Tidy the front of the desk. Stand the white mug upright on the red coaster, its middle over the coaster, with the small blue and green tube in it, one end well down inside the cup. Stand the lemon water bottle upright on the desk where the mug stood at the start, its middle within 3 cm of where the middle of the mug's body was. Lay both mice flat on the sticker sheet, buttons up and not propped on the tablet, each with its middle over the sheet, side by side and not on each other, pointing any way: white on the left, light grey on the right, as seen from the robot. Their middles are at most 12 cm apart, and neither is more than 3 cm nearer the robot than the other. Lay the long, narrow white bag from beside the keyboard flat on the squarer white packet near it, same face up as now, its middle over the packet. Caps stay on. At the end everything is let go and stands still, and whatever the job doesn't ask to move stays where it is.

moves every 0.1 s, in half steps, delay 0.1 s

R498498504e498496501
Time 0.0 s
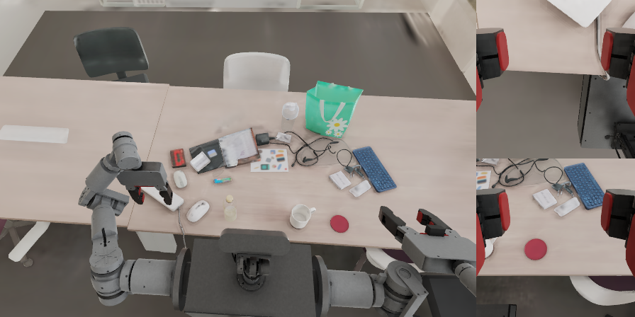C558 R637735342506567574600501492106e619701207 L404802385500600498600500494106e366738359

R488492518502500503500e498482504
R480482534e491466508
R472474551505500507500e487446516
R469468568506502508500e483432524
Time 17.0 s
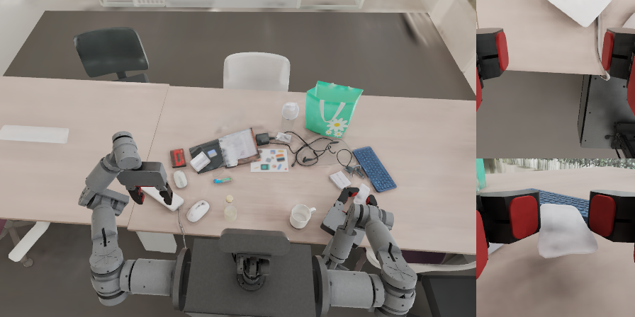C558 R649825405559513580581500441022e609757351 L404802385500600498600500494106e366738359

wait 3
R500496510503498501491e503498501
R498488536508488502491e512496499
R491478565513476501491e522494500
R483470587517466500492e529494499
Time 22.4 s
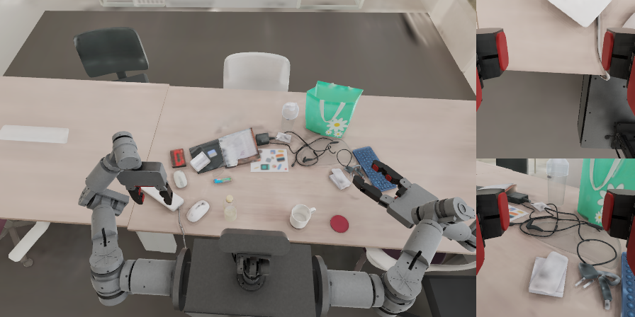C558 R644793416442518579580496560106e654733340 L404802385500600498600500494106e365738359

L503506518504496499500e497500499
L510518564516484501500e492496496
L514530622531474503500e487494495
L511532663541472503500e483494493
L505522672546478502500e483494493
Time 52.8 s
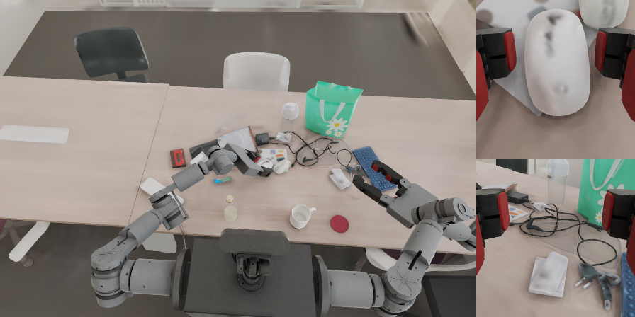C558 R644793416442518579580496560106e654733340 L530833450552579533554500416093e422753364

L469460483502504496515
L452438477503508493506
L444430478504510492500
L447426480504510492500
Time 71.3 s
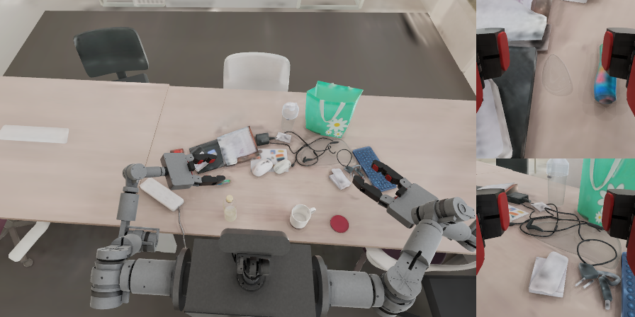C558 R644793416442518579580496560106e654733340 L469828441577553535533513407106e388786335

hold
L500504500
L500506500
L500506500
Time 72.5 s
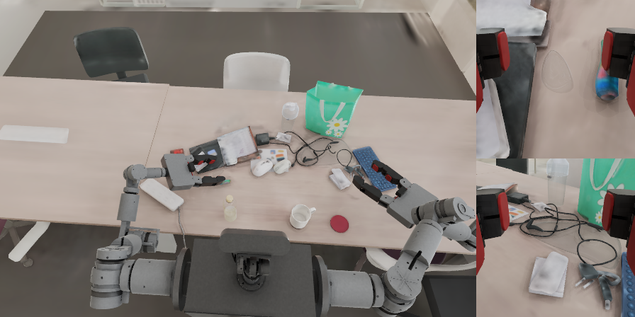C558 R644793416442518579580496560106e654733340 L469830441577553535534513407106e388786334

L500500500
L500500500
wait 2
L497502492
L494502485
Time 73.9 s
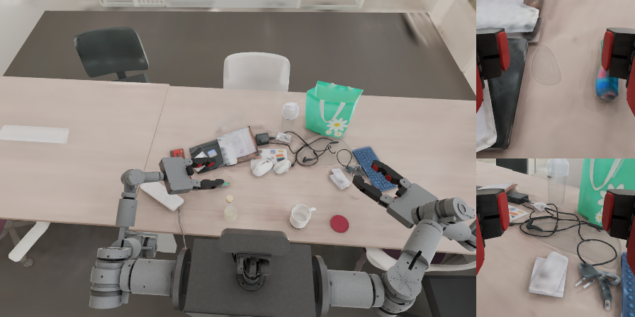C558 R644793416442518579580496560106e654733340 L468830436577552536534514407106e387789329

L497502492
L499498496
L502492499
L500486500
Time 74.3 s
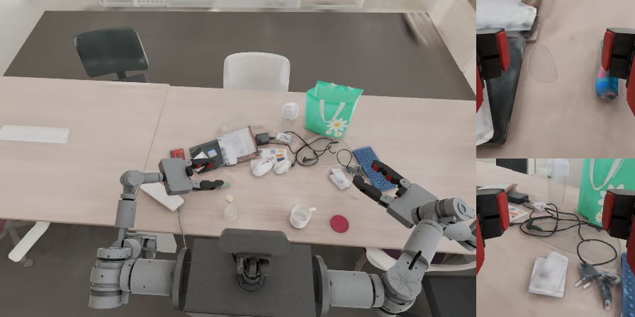C558 R644793416442518579580496560106e654733340 L467830435577553535534513407106e387789329

L500480500
L500486500
L500494500
hold
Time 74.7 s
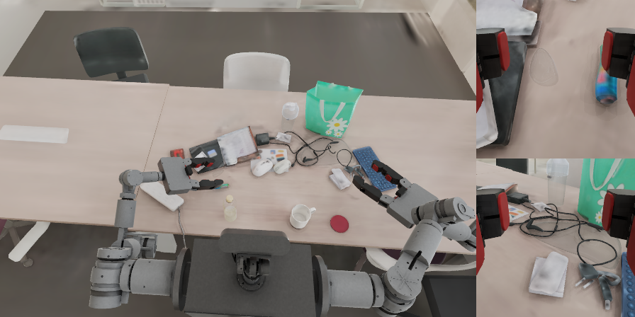C558 R644793416442518579580496560106e654733340 L467827434577553535534514407106e386788329

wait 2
L495502482493502497500e488496501
L484504438485512496500e463486503
L474498406478518493500e447478505
L475492422482514495500e456480504
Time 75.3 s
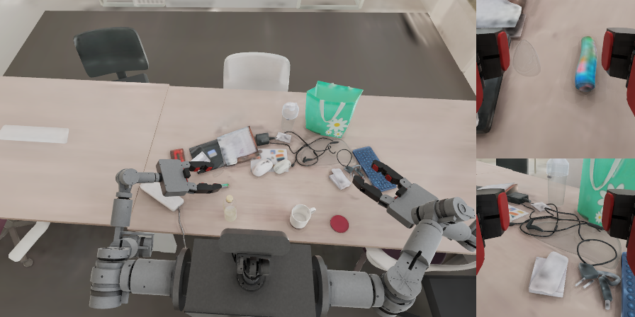C558 R644793416442518579580496560106e654733340 L464828423581554525527503404106e382787329

L488492465493506497500e480490502
L497498492
hold
hold
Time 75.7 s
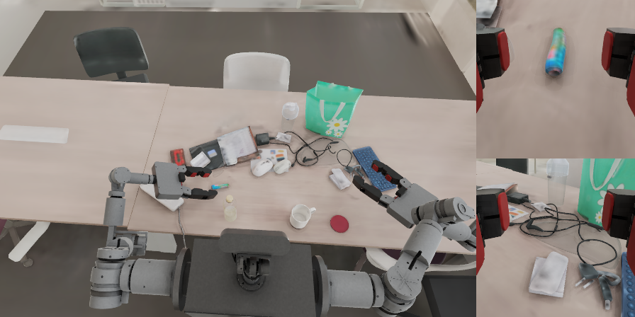C558 R644793416442518579580496560106e654733340 L462827419582554521524500403106e377785330

hold
L507508503500500500460
L515518504500500500460
L518522505500500500509
L518524502500500500495
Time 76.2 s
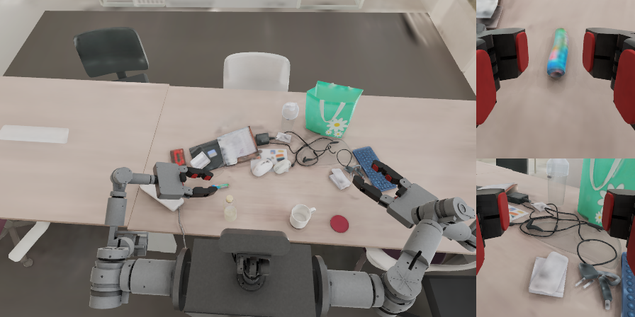C558 R644793416442518579580496560106e654733340 L464829420582553521525500403064e379786329

L513518501
L507512500500500500512
L504510502
L506512501
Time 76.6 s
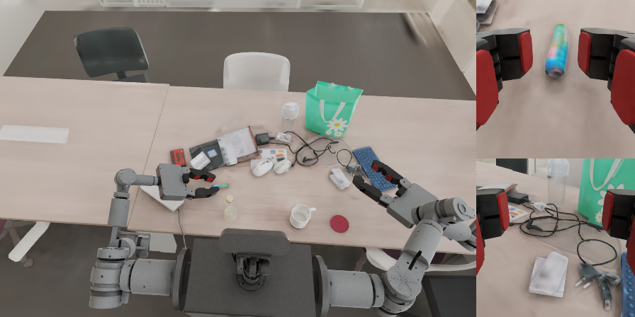C558 R644793416442518579580496560106e654733340 L466832420582553521525500403061e380787329

L506512501500500500507
L503510501
L503510501500500500506
L504510502
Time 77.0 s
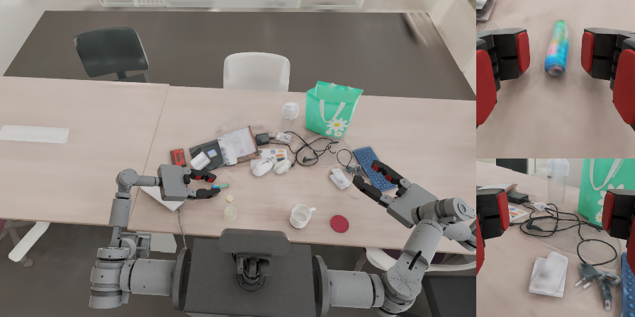C558 R644793416442518579580496560106e654733340 L467834420582553521525501403068e381787329

L506510501
L503506501499500498460
L500502500497500499460
L500500500498500501489
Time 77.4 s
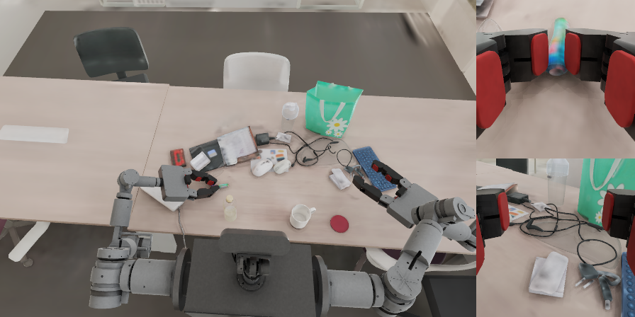C558 R644793416442518579580496560106e654733340 L467836420582553521525500403018e381787329

L500500500500500500483
hold
hold
hold
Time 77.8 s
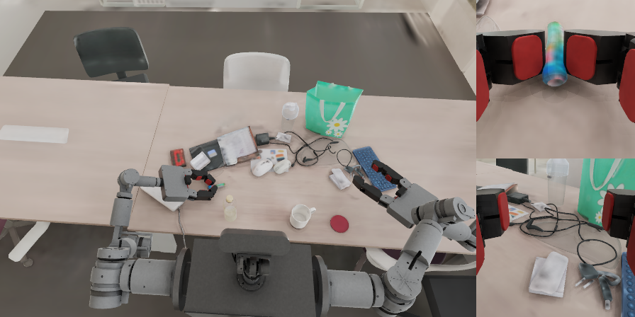C558 R644793416442518579580496560106e654733340 L468836420582553520524500403002e381787329

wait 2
L500492500
L500484500
L500442500498498508498
L500404500495496518498
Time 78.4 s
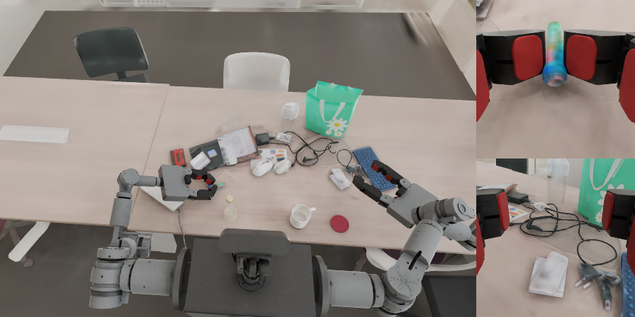C558 R644793416442518579580496560106e654733340 L467832419581556520525499403002e381785332

L499390503496496522498
L499392503496494522498
L497436502496496512498
L498480501
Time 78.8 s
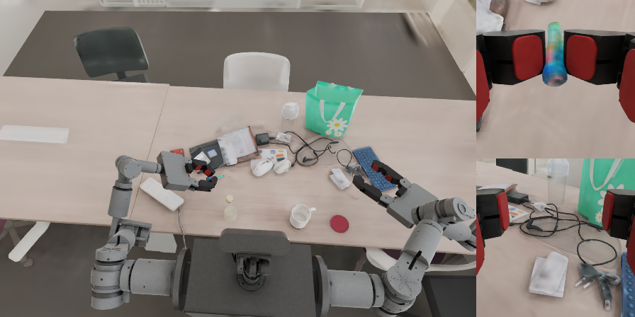C558 R644793416442518579580496560106e654733340 L469810421573565521528500404002e380779340

L499504498
hold
hold
hold
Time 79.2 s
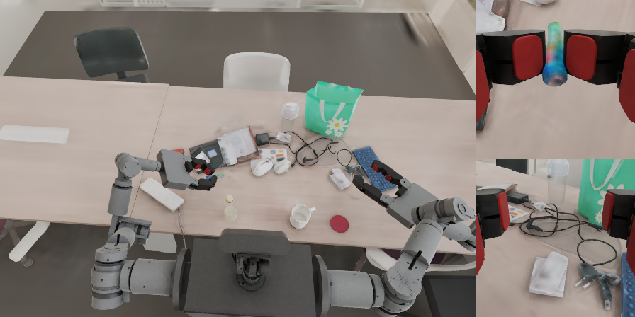C558 R644793416442518579580496560106e654734340 L468811420572566521528499404002e380778342

R468514488497490499500e497506502
R390552457492462496500e486520507
R310590405489432491500e471534515
R278606352488414489500e461542517
R301600319489410491500e458544517
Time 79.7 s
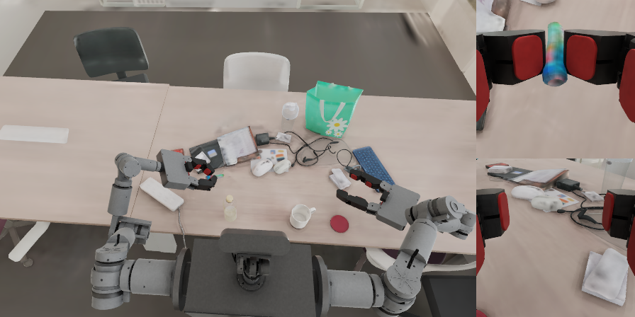C558 R611809398416527547548497588106e650738342 L468811420572566521528499404002e380778342

R356578327493420493500e464542511
R420548381495448496500e476526507
R470518450499480498500e488510504
R496504491
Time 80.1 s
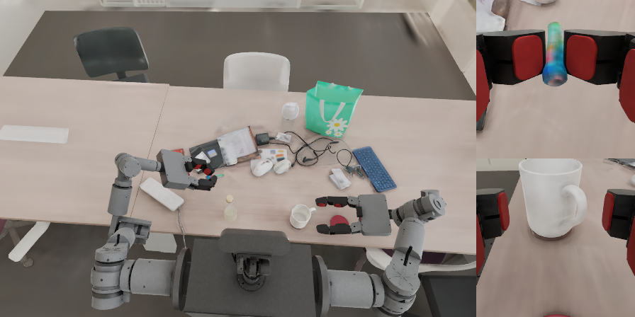C558 R590820373405531510510500599106e644745344 L468811420572566521528499404002e380778342

hold
hold
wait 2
R477506506e481500511
R424518514e435498533
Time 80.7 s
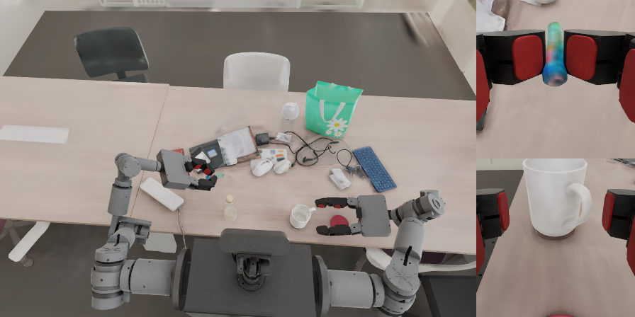C558 R589820373405531510511500599106e640745346 L468811420572566521528499404002e380778342

R381524512e399494548
R398516500e413492536
R453506496e461496515
R490500500
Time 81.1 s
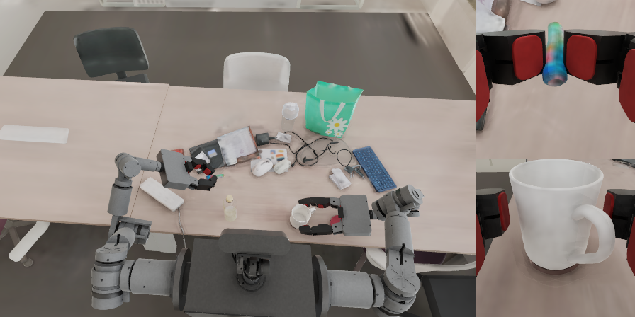C558 R570823375405530510510500599106e628744352 L468811420572566521528499404002e380778342

hold
hold
hold
R500502500500500500460
R500500500500500500460
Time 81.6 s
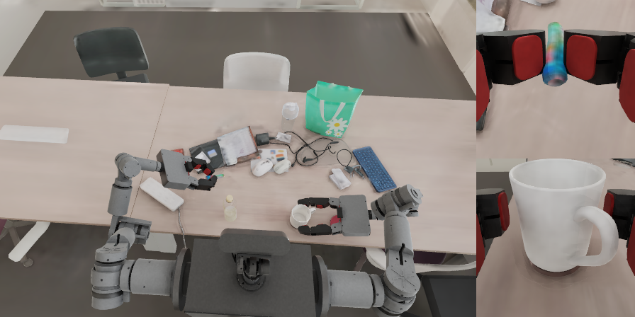C558 R571823375405530510510500599087e627744352 L468811420572566521528499404002e380778342

R500500500500500500460
R499502503500500500460
R500500500498500501460
R500500500500500500460
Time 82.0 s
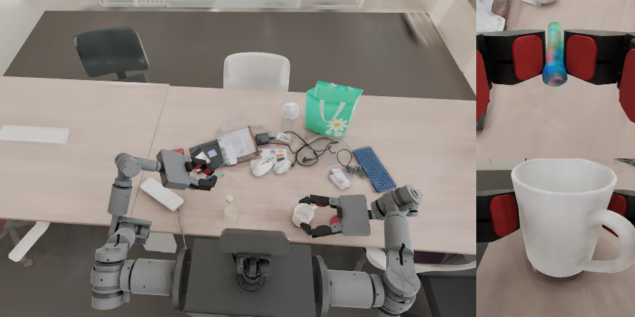C558 R571824375405531510510500599064e627744352 L468811420572566521528499404002e380778342

R500498500500500500460
hold
hold
R500492500
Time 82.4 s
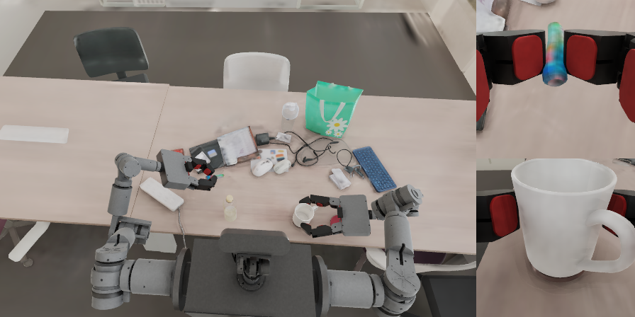C558 R571824375405531510510500599064e627743352 L468811420572566521528499404002e380778342

R498484501
R493448517
R487412534
R477408555
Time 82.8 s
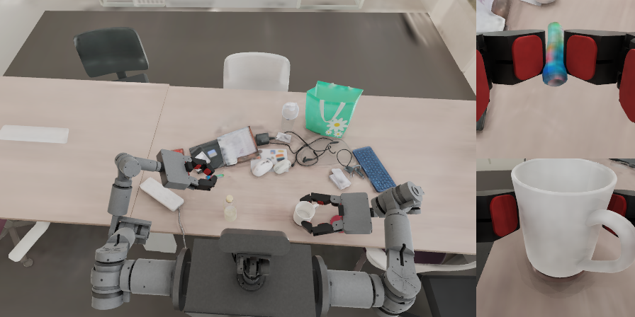C558 R570814378405531510511500599064e625737354 L468811420572566521528499404002e380778342

R470422569
R483458546
R495486513
hold
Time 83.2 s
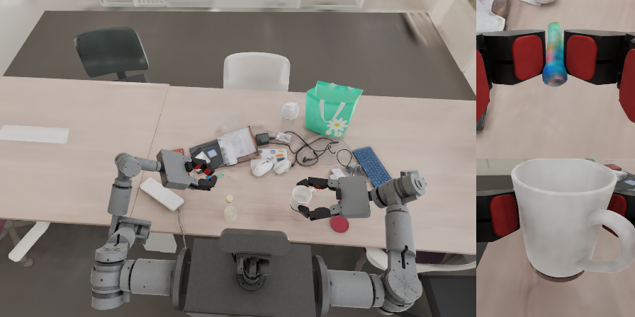C558 R566803388405531510510500599064e622727356 L468811420572566521528499404002e380778342

hold
hold
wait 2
R497500507502500499490e496494501
R493504525504504495490e490486502
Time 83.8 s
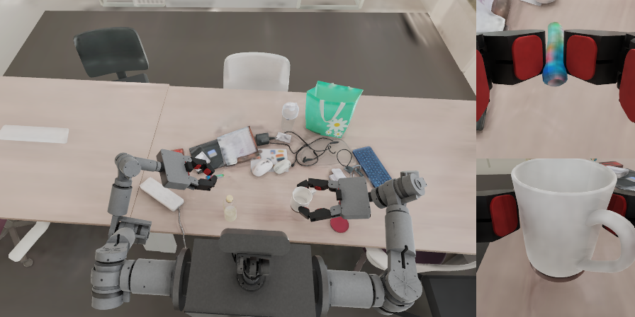C558 R567804387406531510511500599064e621726356 L468811420572566521528499404002e380778342

R485508549509506492490e482474505
R476510570514508488490e475462505
R471510588517512486490e467450506
R466506599517512483490e461442503
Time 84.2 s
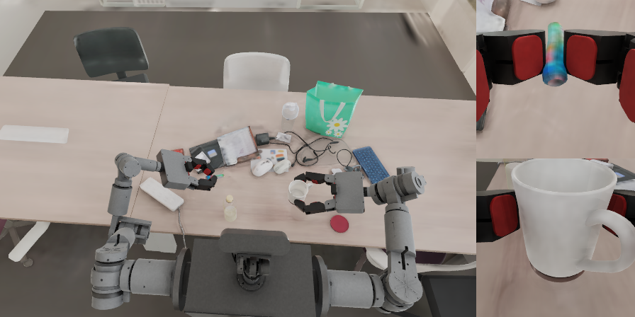C558 R562807401409538519517490598064e616719357 L468811420572566521528499404002e380778342

R463504604518512480490e456434499
R461500605518512477490e451428495
R462496599519512475490e449424489
R462494589519512475490e447422483
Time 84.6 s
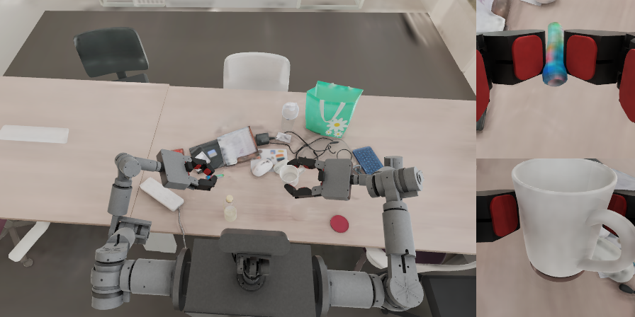C558 R555807423419548533523474594064e607706356 L468811420572566521528499404002e380778342

R466492577518510473490e448426478
R470490565518508473490e449428472
R473488555518506473490e452434470
R476488543515504473490e456440468
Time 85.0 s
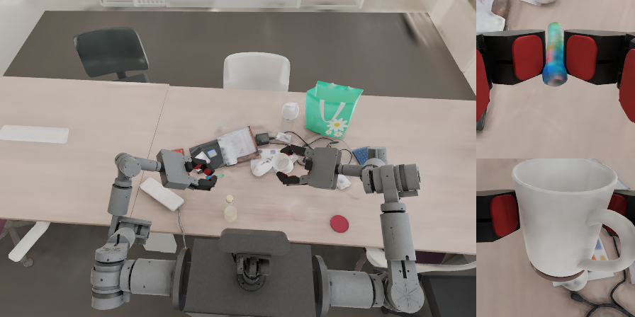C558 R548805437431558544522458588064e597691351 L468811420572566521528499404002e380778342

R484486533513502474490e459446465
R487486524511500478490e466456468
R491490516511500480490e472466473
R494492509507500485490e478474479
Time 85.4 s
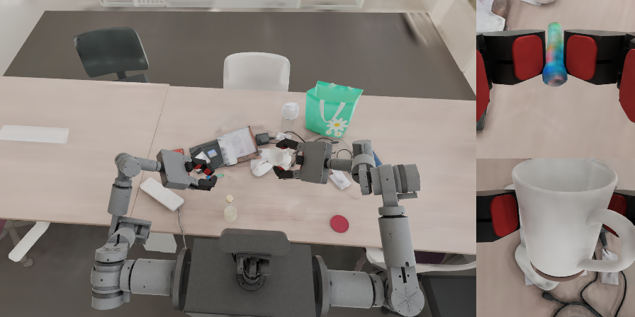C558 R546802442442564550515448584064e590682345 L468811420572566521528499404002e380778342

R496494505504500492490e488484486
Re497494495
hold
hold
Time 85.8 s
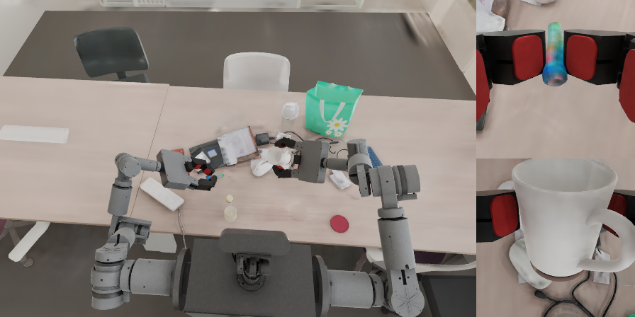C558 R545802442444565551513446583064e588679343 L468811420572566521528499404002e380778342

hold
hold
hold
L519490506e508494511
L572464526497500495498e530474540
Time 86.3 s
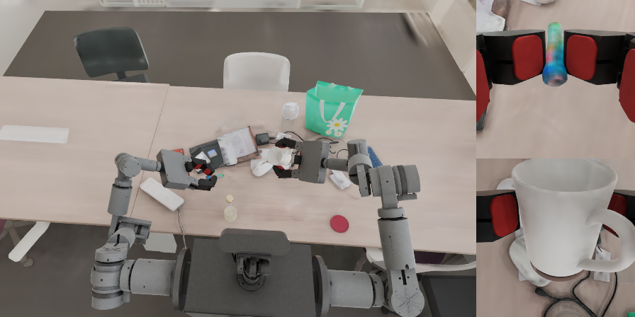C558 R546802443444565551513446583064e588679343 L468811420572567521529499404002e383775345

L637432543493500493498e560446575
L683404550491500494498e583414596
L699392544496500501498e599386597
L689392537503500508498e601370583
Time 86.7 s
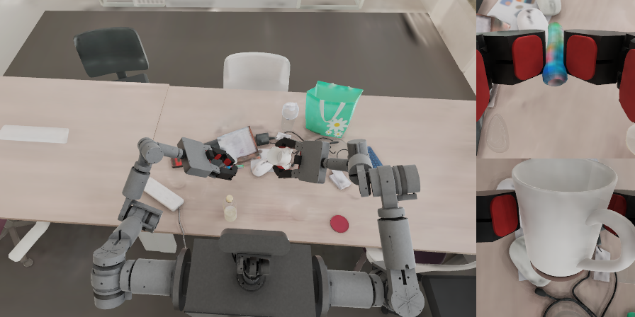C558 R546802443444565551513446583064e588679343 L503795429574566517529492405002e396761358

L660404530508496511498e595368560
L616424527509494513498e577388537
L566452518508496509498e550426519
L526478506505498504498e519470506
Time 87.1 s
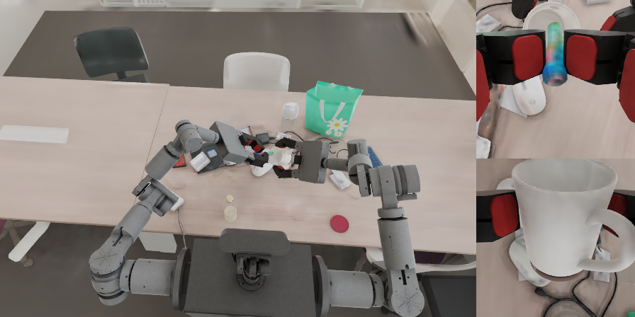C558 R546802443444565551513446583064e588679343 L529778434568569522531500405002e411741369

L506496501
hold
hold
hold
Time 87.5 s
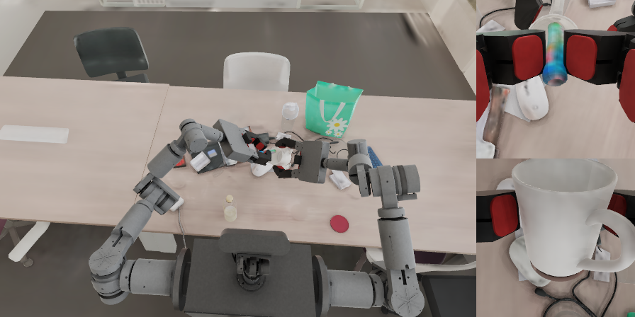C558 R546802443444565551513446583064e588679343 L529778435568570523532500405002e413739369

hold
L507510503
L512520506
L515524507
L515522507
L513518505
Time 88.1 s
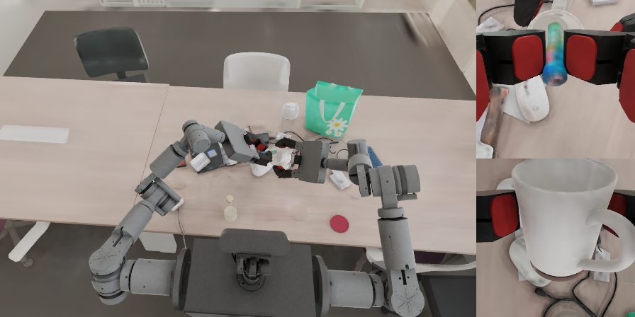C558 R546802443444565551513446583064e588679343 L531783436567570523533500406002e414740369

L513518505
L518518505
L519520506
L520520508
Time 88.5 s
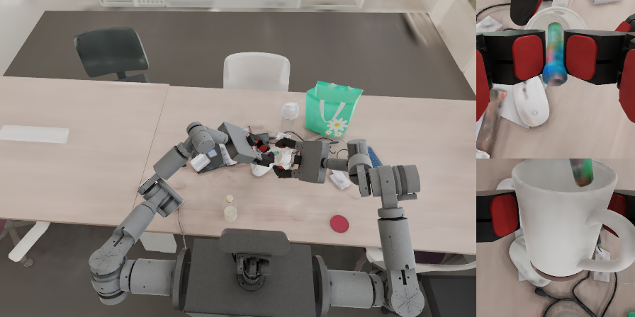C558 R546802443444565551513446583064e588679343 L535786438567570523533500406002e417740368

L513514505
L515514504e501490502
L517518507e504490502
L511510502500500500540
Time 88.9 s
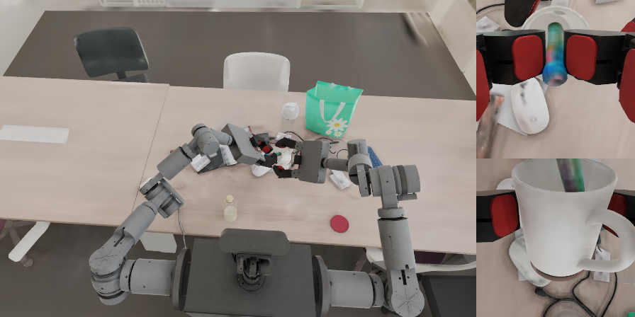C558 R546802443444565551513446583064e588679343 L538791438567571523532500405002e418740368

L503500501500500500540
L500498500500500500530
L497498499
L496496498500500500507
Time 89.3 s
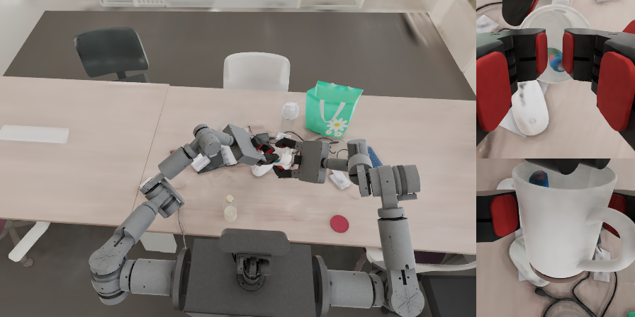C558 R546802443444565551514446583065e588679343 L539791438567571523532500405048e419740368

L498494497
L496494498
L493494497500500500507e486492505
L483474490e477486506
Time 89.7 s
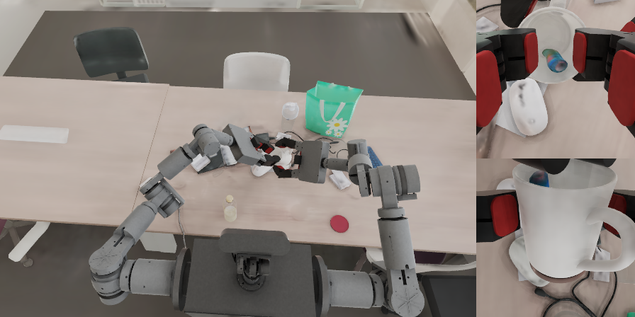C558 R546802443444565551513446583065e588679343 L537790438567570523533500405049e417739369

L474452484
L467438481500500500540
L462434480500500500540
L458434478500500500539
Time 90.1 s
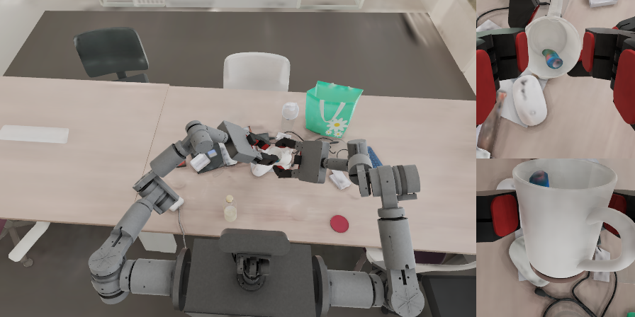C558 R546802443444565551513446583065e588679343 L531778434567570523532500405084e412735370

L460432477500500500523
L476460487500500500507
L493488497e506504498
Le510510498
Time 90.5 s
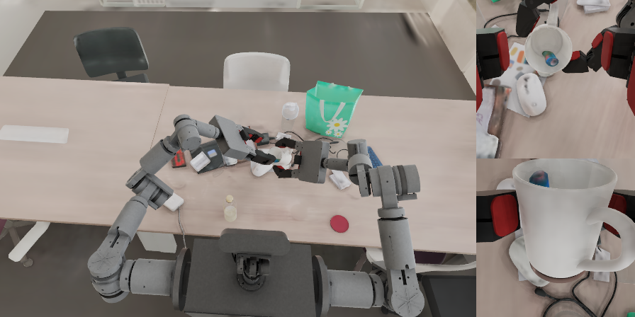C558 R546802443444565551513446583065e588679343 L526768432568570523533500406106e408731371

hold
hold
hold
R505504497498500501490e507502503
R519516482492502510490e530512516
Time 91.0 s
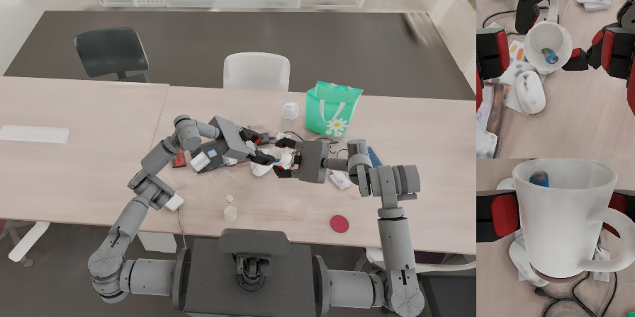C558 R545802442444565551513446583065e590680344 L526769431567570523533500406106e409732371

R538528464486502519490e562526530
R561536448482504527490e592542538
R579542431481506533490e612556539
R591538417480508538490e627570531
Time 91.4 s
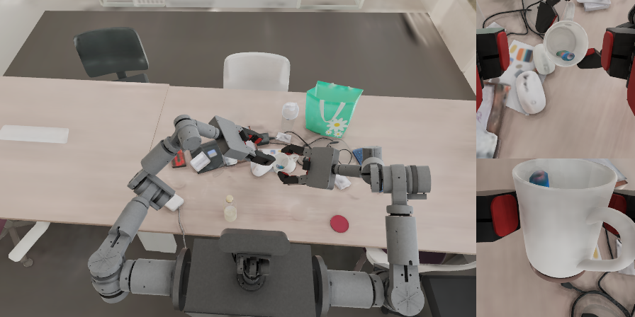C558 R556808432433559545524460588065e605688349 L526769431567570523533500405106e409732371

R601530410480512538490e632576518
R605522405483514536490e626576503
R600514406488514532490e615574491
R591506417492514527490e598566483
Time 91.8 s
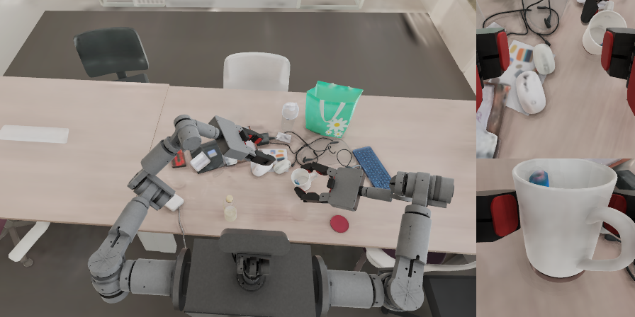C558 R577815412424546545540479589065e629701352 L526769431567570523533500405106e409732371

R571500434494512519490e574548480
R542500459496508512490e543528485
R517500486499502506490e518514495
R503500498
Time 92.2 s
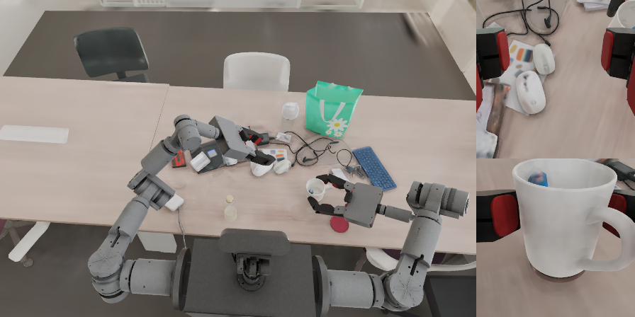C558 R588815403422540549547486587065e641709349 L526769431567570523533500405106e409732371

hold
hold
hold
R510500490499500503490e511508495
R540506463497502509490e543536482
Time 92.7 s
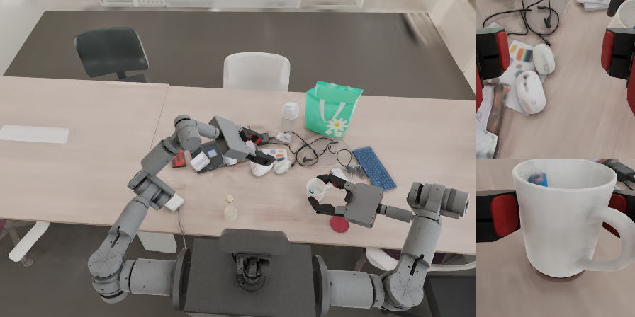C558 R588814403422539548546485587065e645712347 L526769431567570523533500405106e409732371

R579512428494504516490e579564460
R611518394493506517490e598578437
R622514374493506515490e596574421
R608506379492504510490e578554424
